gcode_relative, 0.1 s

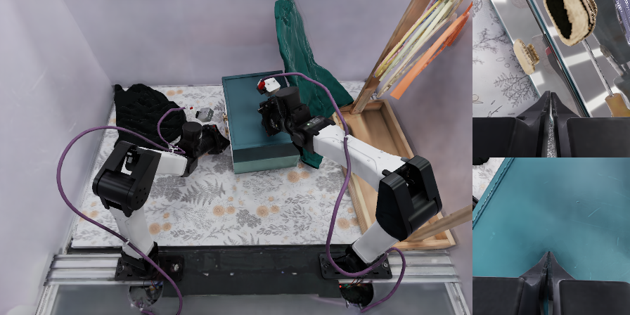R 412 -51 183, 73 44 -52, 53 -85 2, 0. L 426 77 56, 73 -56 -39, -34 -80 50, 0. Camera -129 21 853, 52 2 -85, -1 -100 -3

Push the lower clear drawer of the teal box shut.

T1 G91 G1 X0.0 Y0.0 Z0.0 A-0.1 B0.2 C-0.2 S0.0
T2 G91 G1 X0.3 Y0.1 Z0.4 A0.0 B-0.3 C0.3 S0.0
